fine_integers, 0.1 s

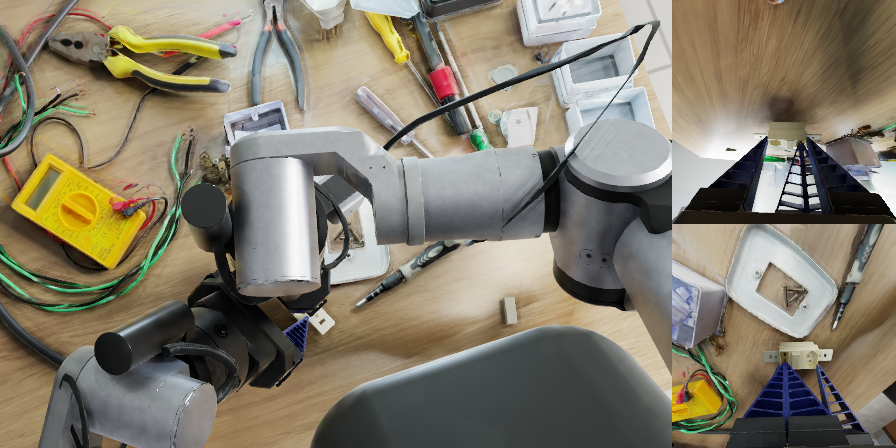R 294 42 41, 0 0 -100, -90 -44 0, 3. L 270 46 34, 22 -45 -87, 90 43 0, 56. Camera 143 29 1119, 17 -6 -98, -32 -95 0
29424,4177,4146,-26615,16677,39,269,27044,4628,3424,14318,22576,-3762,5624

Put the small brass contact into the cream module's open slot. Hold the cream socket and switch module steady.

29507,4022,4142,-26610,16740,4,0,27043,4628,3423,14334,22569,-3755,1551
